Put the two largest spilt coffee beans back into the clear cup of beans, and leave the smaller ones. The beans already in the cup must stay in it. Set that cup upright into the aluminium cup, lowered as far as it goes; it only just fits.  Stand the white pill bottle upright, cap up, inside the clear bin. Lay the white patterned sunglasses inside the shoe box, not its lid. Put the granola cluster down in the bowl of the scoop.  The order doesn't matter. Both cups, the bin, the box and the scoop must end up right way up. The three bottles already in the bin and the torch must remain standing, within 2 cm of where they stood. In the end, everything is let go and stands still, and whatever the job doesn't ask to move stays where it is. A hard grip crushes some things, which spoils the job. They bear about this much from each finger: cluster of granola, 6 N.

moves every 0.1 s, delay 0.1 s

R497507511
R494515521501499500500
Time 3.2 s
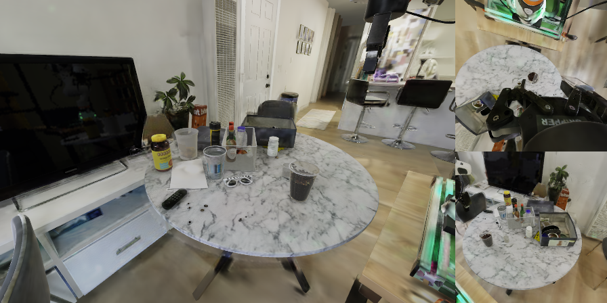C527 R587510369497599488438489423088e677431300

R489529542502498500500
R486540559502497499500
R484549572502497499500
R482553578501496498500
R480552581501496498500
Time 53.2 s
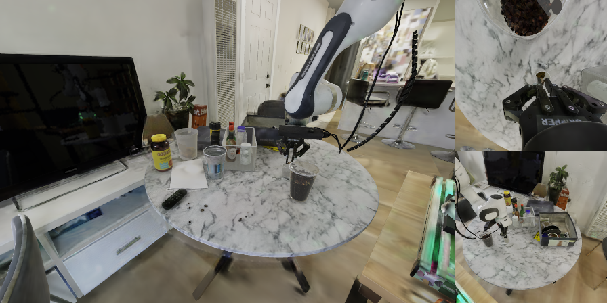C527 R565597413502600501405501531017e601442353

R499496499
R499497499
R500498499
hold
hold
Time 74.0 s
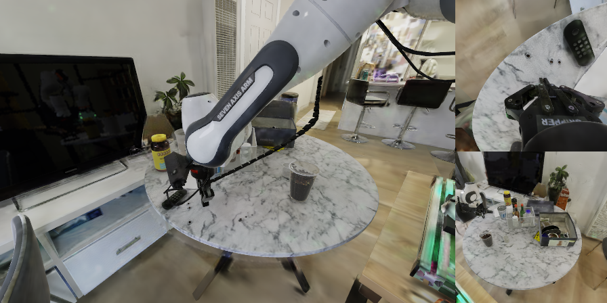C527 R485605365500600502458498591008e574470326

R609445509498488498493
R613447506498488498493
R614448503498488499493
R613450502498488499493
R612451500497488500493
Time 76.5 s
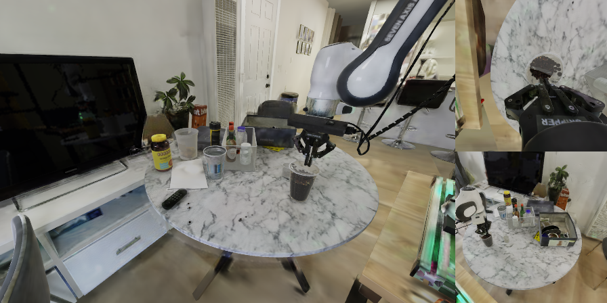C527 R569581382501600501423501564008e626425338

R499497499
R499498499
hold
hold
hold
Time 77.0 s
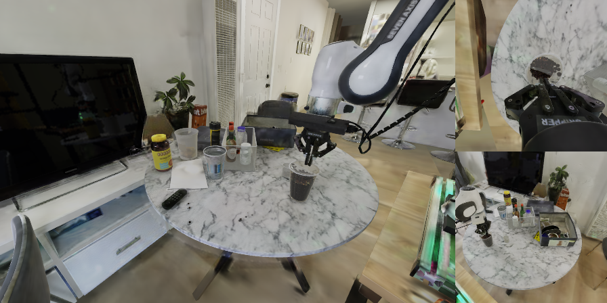C527 R569580381500600500423500564008e627425339

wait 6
R500506501
R500511501
R500515501
R500519501
R500516501
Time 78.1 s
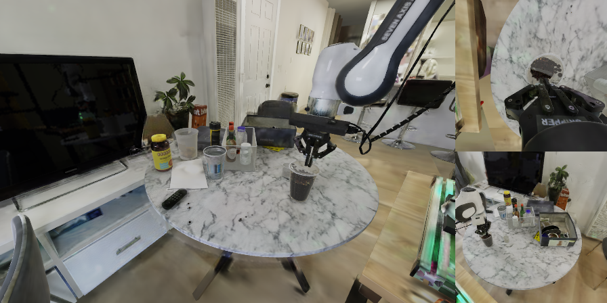C527 R569582381499600499423500564008e625425338

R500512503
R500507505
R499504505
R498502505501501499514
R498501505501501500507
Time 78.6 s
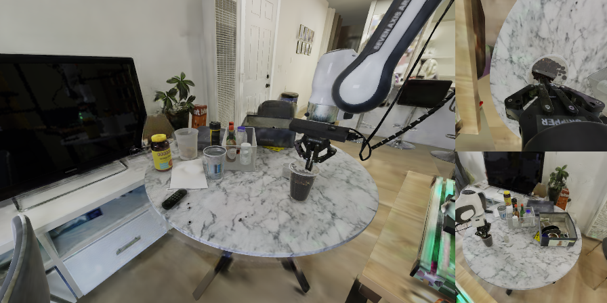C527 R570584380500600500423500564012e621426337

R498492505501501499507
R498483504
R499476502
R500471497
R502477492497493502500
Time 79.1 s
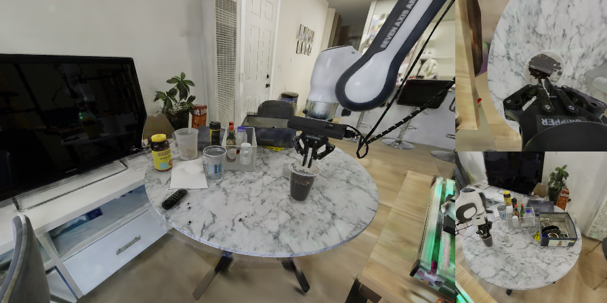C527 R569581384501600504422499563015e624426338

R506484489497486504500
R513492487497472507500
R520498485499460508500
R522500485501454511500
R521501483502452512500
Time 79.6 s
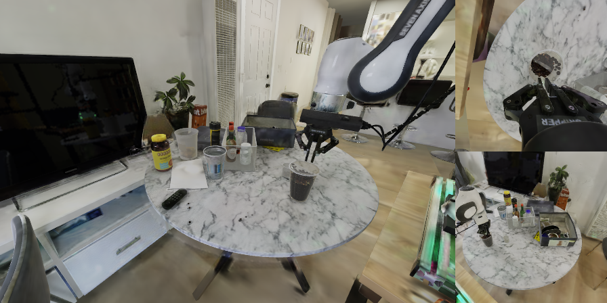C527 R572578384494600503406493533015e633424341

R516504482501460511500
R510507481500469509500
R503505481499481506500
R499504483499489504500
R498502486498495503500
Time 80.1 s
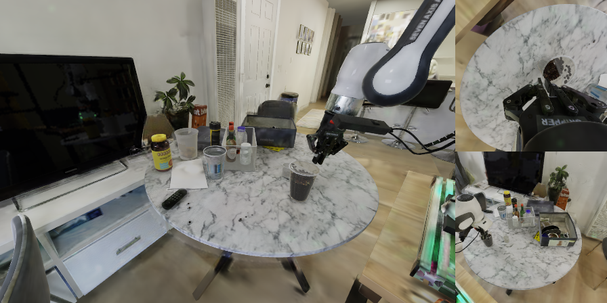C527 R577579382485599502401485496015e639424344

R498501488498498502500
R499500489498499502500
R499500489498499502500
R499500490
R499500493
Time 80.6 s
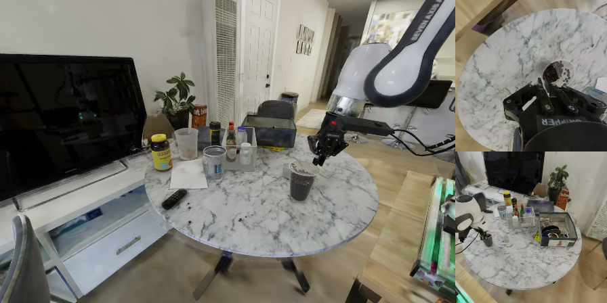C527 R577580380483599501402484494015e639424345

R499500496
hold
hold
hold
hold
